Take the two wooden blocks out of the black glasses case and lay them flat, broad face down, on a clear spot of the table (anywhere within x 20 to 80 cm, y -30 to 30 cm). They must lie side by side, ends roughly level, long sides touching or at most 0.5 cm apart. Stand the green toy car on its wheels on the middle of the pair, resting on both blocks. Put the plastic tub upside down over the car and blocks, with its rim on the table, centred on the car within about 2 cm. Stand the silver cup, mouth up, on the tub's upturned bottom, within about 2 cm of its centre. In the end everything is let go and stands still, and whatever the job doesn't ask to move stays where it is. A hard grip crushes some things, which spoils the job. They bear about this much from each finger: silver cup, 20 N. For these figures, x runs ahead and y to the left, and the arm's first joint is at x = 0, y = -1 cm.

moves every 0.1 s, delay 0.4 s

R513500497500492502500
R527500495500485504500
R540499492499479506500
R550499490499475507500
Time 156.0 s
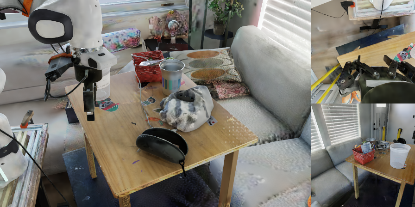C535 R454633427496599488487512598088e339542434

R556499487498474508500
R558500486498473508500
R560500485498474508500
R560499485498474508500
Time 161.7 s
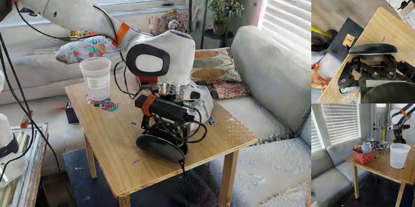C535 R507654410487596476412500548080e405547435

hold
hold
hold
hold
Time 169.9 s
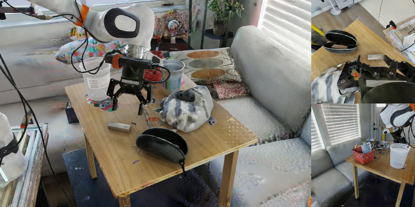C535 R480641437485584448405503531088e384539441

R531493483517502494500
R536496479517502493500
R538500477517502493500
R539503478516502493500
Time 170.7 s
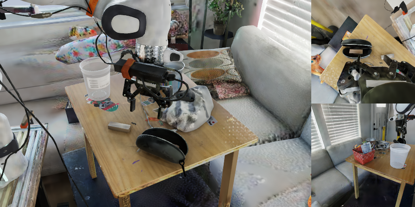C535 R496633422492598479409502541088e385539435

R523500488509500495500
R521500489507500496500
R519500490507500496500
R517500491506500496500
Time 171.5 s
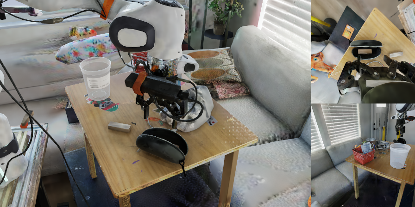C535 R506634416496600493411500545088e393542434

R510500495503499496500
R509500496503499496500
R508499497503499497500
R507499497503499497500
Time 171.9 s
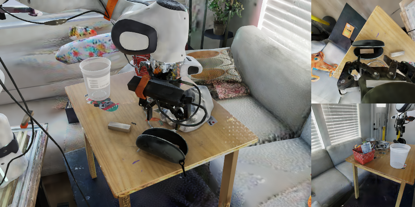C535 R508634414497600496411499546088e394542433

R506499496502499497500
R504500497
R502500499
hold
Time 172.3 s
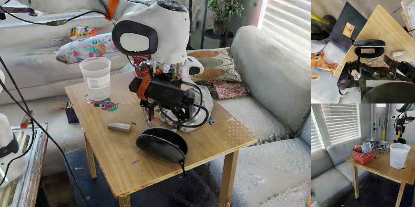C535 R510634414498600498411499546088e395542433

hold
hold
hold
hold
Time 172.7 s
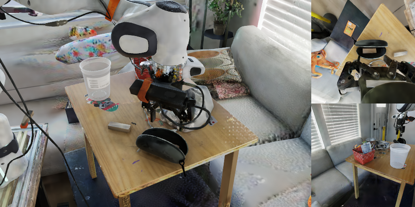C535 R511634413501600499411501545088e395543433

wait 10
R499514500
R499529500
R498542500
R499549501
R500544501
R500536501
R501526500
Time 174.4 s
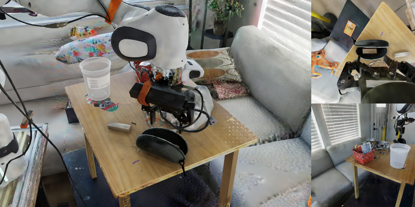C535 R511638413501600499411501545088e396543433

R501519500
R501511500
R501505500
hold
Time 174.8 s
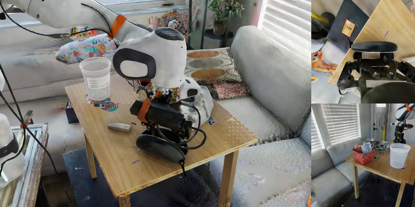C535 R510651413500600498411501545088e399544433

hold
hold
hold
R501500499500500500462
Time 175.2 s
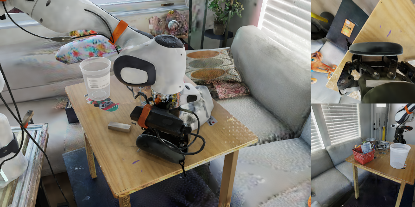C535 R510654413500600498411501545088e401545433

R501500499500500500462
R501500499500500500465
R500500499500500500475
R500500499500500501475
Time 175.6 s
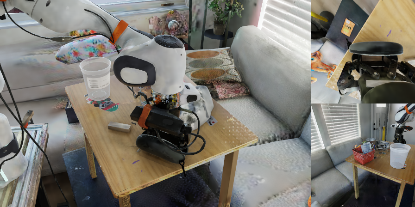C535 R510654413501600499411501545086e401545433

R500500499500500501475
hold
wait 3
R500489500
R500478500
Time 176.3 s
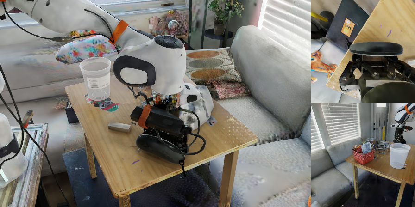C535 R511654413501600499411501545074e401545433

R500461501
R499446501
R491444505497499501490
R483446510494498502490
R471462518488497503490
R463477525484497505490
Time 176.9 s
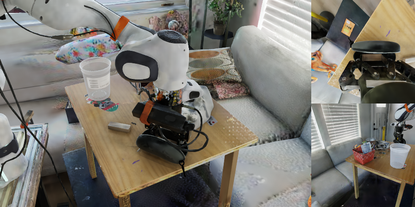C535 R512650413500600499411500545074e400545433

R465489524484498505490
R461498527483497505490
R458501525482497505490
R460502522483498504490
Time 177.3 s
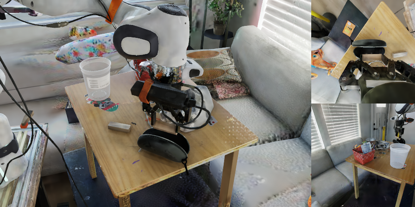C535 R509636416498600495409500541074e395542434

R458502523484498503490
R457503524484497503490
R456503523484497502490
R456505524484497502490
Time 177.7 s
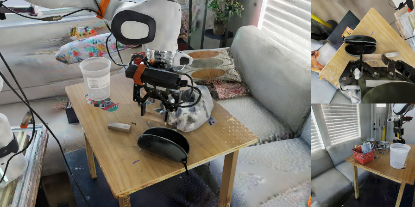C535 R501635425491598481407499536074e390541436

R456507524484497501490
R456508524484497501490
R467505515488499500490
R470510512489499499490
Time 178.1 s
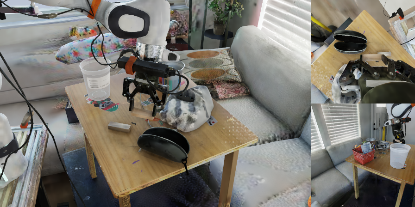C535 R491638434487594468405498532074e386540439

R473514509490499499490
R477512504491499498490
R483516501492500498490
R489518498494500497490
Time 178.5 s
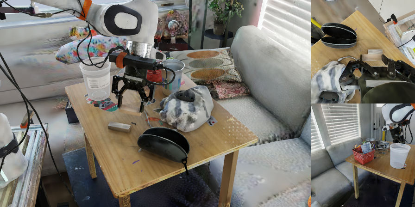C535 R481642443484589457404497528074e384539441

R494519496495500496490
R498520495496500496490
R499518495496500496490
R500515495497500495490
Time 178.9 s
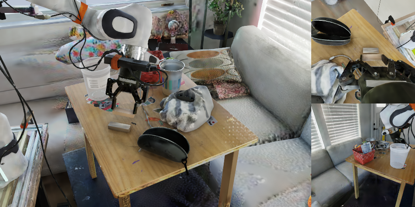C535 R475647446483586452404496527074e384539442

R501511495497500495490
R500507493497500495490
R500504490497501495490
R500503490497501495490
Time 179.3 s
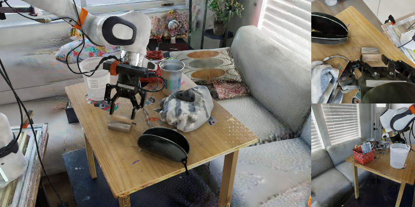C535 R473652446482585451404496527074e385540442

R500504489497501495490
R500505490498500495490
R501506492498500495490
R501505493498500496490
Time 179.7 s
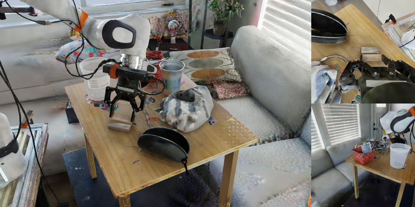C535 R473654446483585451404496527074e386540442

R501503494497500496490
R501503494497500496490
R501503494497500496490
R501503494498501496490
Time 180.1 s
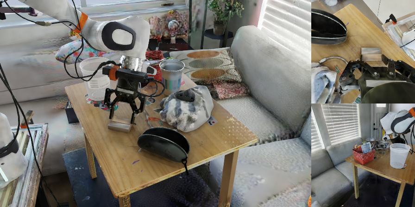C535 R473655445483585451404496527074e386540442

R501503494498501496490
R500503495498500496490
R499502496499500497490
R497502498
R497502499
R497502499
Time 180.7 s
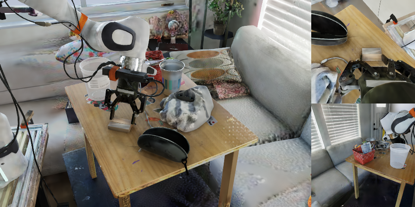C535 R474655444484585450404498527074e386540442

R497502499
R497502499
R497502499
R498501499
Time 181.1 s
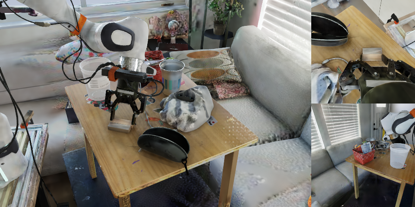C535 R474655443486585449404500527074e385540442

R500500499
R500500499500500500514
R500500499500500500514
R500500499500500500514
R500499500500500500507
R501498501
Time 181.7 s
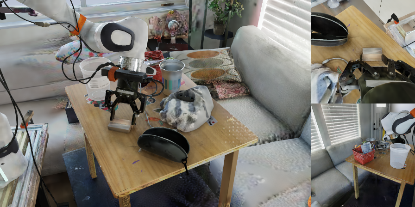C535 R474655443486585449404500527074e385540442

R501497502
R501497502
R501497501
R502497501
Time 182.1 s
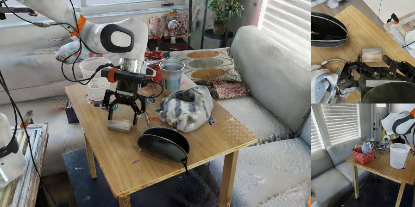C535 R474656443485585449404500528088e385540442

R502497500
R501498500
R502482504
R503467508500502500500
R506461510501507499500
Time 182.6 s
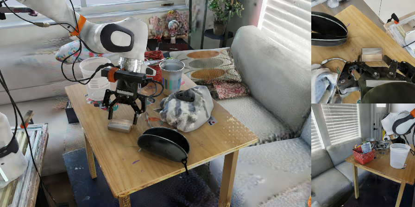C535 R474656443486585449404500527088e385540442

R508461511502513497500
R508471511504518496500
R508480511505521496500
R509486509505524495500
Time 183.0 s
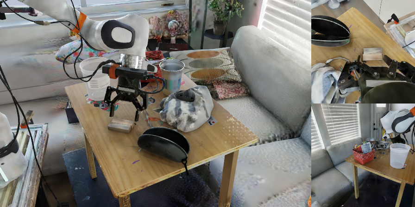C535 R476652444487585449404502528088e385540442

R512490509506526495500
R514492509506528495500
R516493509506528495500
R517493509506528495500
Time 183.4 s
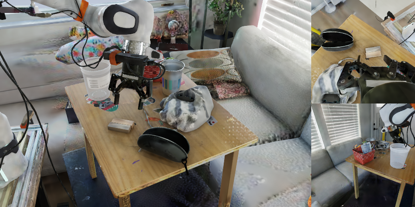C535 R479642446486587453409508542088e384539441

R518493509506528495500
R518493510507528495500
R518493511507528495500
R519494512506527495500
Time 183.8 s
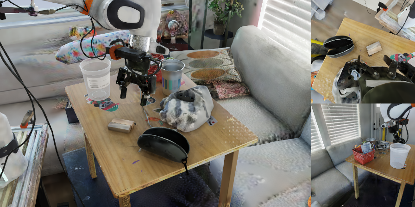C535 R484637447483590461424513563088e386540441

R519495513506526496500
R521496514506525496500
R522496515507525496500
R525496516507526495500
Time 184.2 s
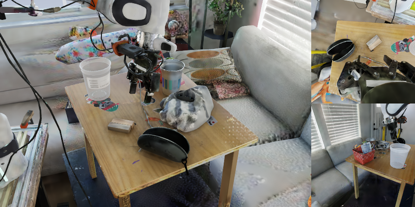C535 R490634448483594470444516582088e388540441

R528497517507527494500
R533498520507528493500
R536499522507528493500
R540501524507528493500
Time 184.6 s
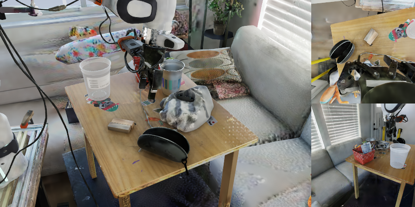C535 R495632451484596478467516593088e391541441

R542502525508528493500
R542503525508526493500
R538504523507523494500
R533504521506519496500
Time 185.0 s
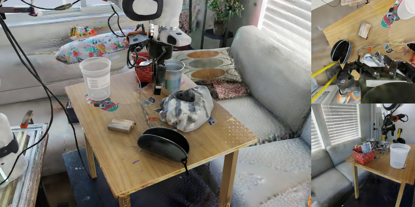C535 R504629455488598486494514599088e395543442

R523504516505514498500
R520504515505511498500
R517504514505510498500
R516504514505509498500
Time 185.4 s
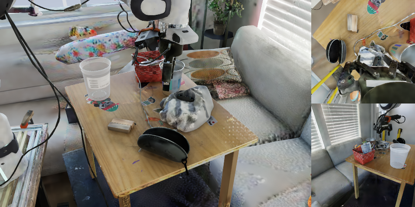C535 R514628461494600492519509598088e400545443

R514504514504508499500
R513504514504508499500
R513504514504507499500
R513505513505507499500
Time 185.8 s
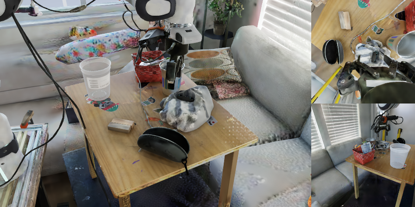C535 R519628463497600495530506595088e403546444

R512505512505506500500
R509505510504505501500
R507505508504503501500
R505505507503502501500
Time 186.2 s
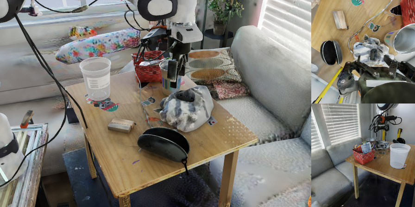C535 R522628465499600496537504593088e404547444

R504505507503502501500
R503505507503501501500
R503505507503501501500
R503505506503501501500
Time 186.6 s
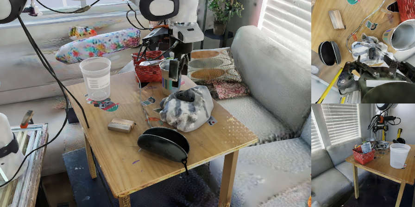C535 R524628466500600497540503592088e406548445

R503503504
R502502502
hold
hold
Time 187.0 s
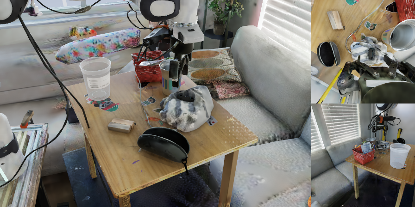C535 R524628467500600498541502591088e406548445

R499499499
R499499499
R499499499
R499499499
